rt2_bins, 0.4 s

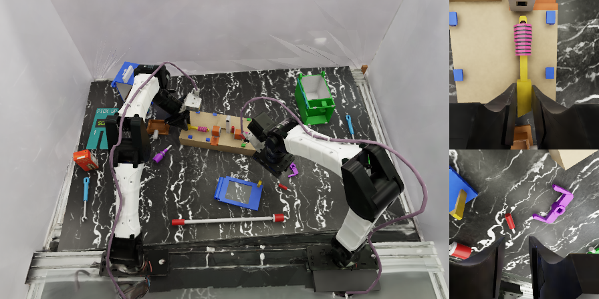R 262 -144 79, 21 -2 -98, 71 -69 16, 29. L 457 162 70, -17 -64 -75, -97 22 2, 16. Camera -184 18 967, 51 1 -86, -2 -100 -3

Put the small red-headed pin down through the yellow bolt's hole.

0 122 122 123 128 142 127 174 128 128 128 128 128 128 255
